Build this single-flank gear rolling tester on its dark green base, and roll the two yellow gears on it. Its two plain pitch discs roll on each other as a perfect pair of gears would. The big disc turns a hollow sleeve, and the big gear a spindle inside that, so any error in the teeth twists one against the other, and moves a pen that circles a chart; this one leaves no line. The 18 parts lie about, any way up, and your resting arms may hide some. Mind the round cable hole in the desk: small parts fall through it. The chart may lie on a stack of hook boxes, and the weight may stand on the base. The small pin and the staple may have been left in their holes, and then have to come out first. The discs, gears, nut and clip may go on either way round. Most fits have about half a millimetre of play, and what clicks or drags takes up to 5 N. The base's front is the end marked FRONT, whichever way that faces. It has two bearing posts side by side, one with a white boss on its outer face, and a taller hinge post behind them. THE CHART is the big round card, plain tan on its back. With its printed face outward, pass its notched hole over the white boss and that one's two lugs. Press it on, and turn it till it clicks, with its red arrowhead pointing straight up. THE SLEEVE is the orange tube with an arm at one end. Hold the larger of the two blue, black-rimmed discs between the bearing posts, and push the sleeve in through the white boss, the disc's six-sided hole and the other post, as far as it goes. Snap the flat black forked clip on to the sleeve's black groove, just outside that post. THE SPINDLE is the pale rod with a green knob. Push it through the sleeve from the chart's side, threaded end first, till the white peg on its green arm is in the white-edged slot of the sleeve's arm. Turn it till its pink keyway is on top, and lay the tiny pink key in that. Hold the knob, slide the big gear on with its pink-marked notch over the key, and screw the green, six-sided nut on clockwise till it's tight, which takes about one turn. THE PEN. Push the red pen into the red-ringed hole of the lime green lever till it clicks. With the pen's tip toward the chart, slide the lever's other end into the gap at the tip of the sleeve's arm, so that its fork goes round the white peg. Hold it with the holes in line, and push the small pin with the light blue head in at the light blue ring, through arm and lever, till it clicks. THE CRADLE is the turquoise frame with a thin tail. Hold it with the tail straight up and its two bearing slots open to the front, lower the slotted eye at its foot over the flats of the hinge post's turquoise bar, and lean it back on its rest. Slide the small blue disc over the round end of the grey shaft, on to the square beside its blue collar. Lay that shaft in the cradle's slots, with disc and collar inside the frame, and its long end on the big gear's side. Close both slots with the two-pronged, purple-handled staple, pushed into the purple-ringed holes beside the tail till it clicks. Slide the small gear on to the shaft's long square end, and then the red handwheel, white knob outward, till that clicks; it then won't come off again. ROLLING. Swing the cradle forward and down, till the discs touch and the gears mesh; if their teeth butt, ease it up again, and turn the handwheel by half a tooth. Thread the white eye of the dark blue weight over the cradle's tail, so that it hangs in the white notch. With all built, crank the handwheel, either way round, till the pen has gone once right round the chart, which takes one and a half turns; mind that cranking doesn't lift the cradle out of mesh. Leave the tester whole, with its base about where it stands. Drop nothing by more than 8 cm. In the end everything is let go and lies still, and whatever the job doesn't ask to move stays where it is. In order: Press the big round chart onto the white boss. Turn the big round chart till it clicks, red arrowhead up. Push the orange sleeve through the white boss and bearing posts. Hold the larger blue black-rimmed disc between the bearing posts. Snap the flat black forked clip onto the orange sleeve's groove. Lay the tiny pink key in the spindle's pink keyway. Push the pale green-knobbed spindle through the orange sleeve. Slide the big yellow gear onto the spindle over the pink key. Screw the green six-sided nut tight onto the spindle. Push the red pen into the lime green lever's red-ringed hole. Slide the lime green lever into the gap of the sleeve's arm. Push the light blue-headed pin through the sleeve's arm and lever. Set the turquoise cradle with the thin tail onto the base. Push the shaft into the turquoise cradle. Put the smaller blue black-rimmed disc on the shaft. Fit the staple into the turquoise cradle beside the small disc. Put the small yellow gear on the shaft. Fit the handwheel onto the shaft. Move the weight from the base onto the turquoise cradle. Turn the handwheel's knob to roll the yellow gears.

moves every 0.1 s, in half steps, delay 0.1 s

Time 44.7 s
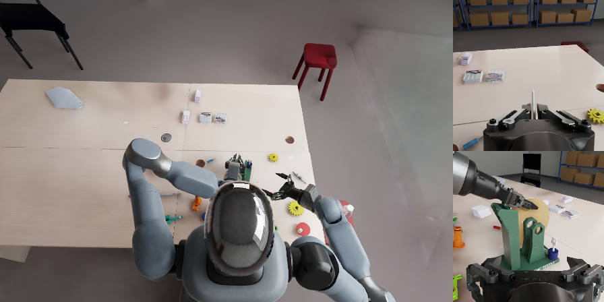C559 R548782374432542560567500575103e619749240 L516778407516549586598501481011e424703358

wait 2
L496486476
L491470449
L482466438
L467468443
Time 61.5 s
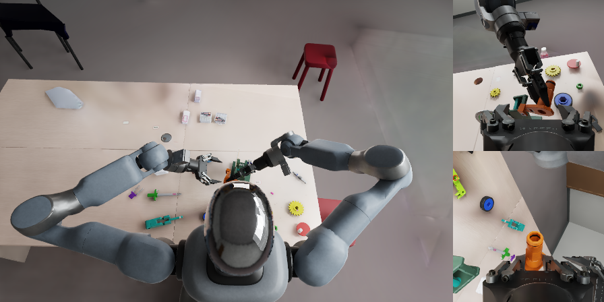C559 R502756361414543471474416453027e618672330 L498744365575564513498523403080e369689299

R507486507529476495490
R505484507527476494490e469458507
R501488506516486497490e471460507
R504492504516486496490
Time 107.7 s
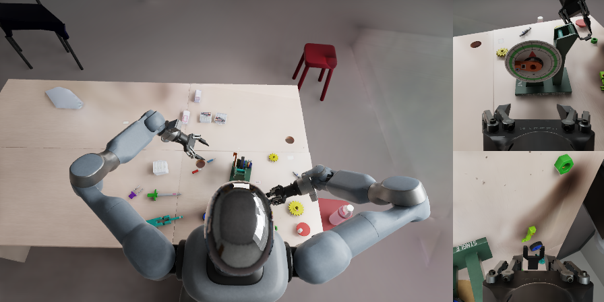C559 R539793352414548485491456411035e635689313 L479777407571570492480509402076e389698335

R514486547480526518490
R512486545478526518490
R510488545478526518490
R506488547478524518490
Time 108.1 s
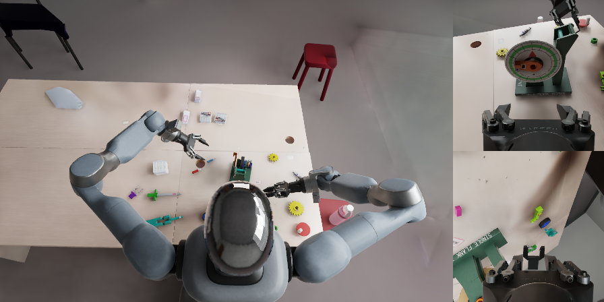C559 R541790362406534497481441422035e635694313 L479777407571570492480509402076e389698335

R502490546478524518490
R500492546480526518490e500532498
R498492544478526518490e500534496
R496492546478526520490
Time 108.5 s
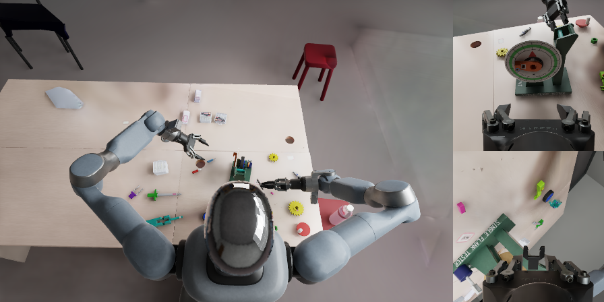C559 R542788372403522510477426437035e634699314 L479777407571570492480509402076e389698335

R492492547480524520490
R488494545478524520490
R484494547478524520490
R482498545478524518490
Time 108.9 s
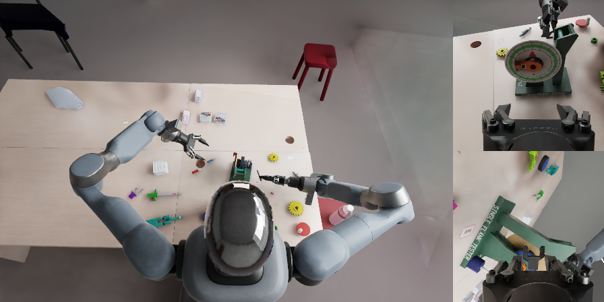C559 R541787382404511526478414454035e633705316 L479777407571570492480509402076e389698335

R478498546478524518490
R476496546478524520490
R470498543478524520490e494532499
R470500543478524518490e496532498
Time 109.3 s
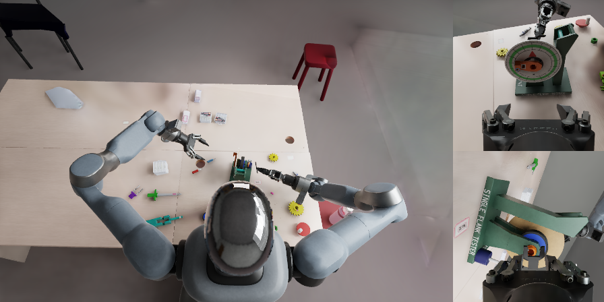C559 R538788393410504543483405473035e631710317 L479777407571570492480509402076e389698335

R470498539480522518490
R473496534484518517490
R476496526487514513490
R485496513493508507490
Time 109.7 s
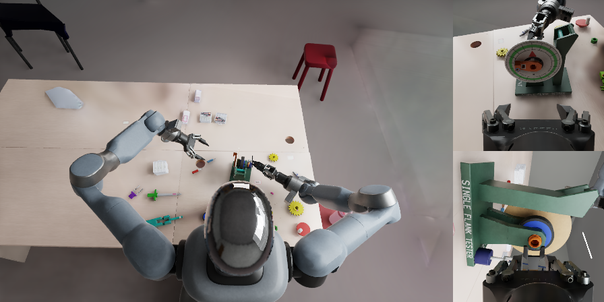C559 R533788401417501556491401488035e630715318 L479777407571570492480509402076e389698335

R487494511495506508490
R489496515493508507490
R485496515493508507490
R487496513493508505490
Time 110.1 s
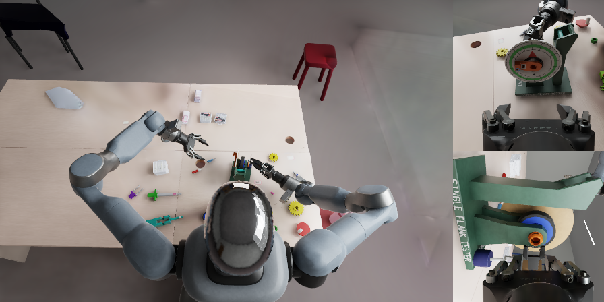C559 R532788405421500561495400494035e629716319 L479777407571570492480509402076e389698335

R487496511493506505490
R487494511495506506490
R487496511495506506490
R489496505495504506490
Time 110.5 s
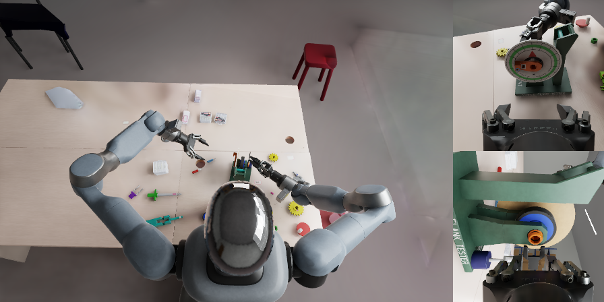C559 R530789407424501565498400498035e628718320 L479777407571570492480509402076e389698335

R494494501
R496496500
R496496500
R496494500
R496494502
R498496502
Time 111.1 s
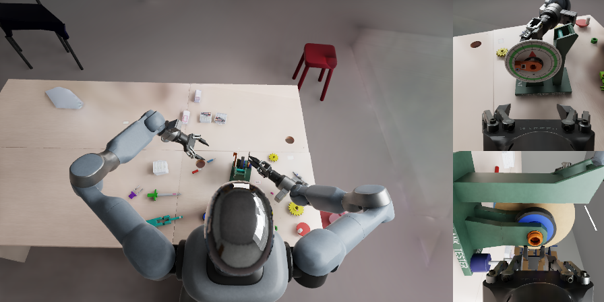C559 R529789407425500566499400500035e628718320 L479777407571570492480509402076e389698335

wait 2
R497498492502498500490
R495498486
R496496484504498502490
R496500484
R497504486
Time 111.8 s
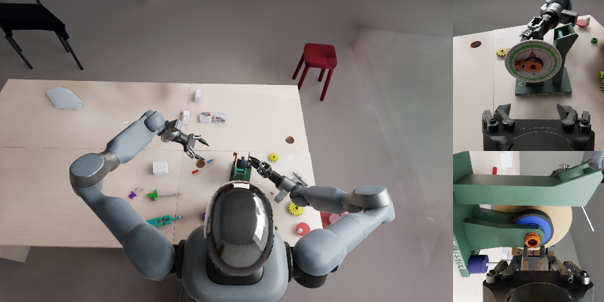C559 R529788406425498566500400498035e628718319 L479777407571570492480509402076e389698335

R497502488
R497502488
R497502488
R495502486
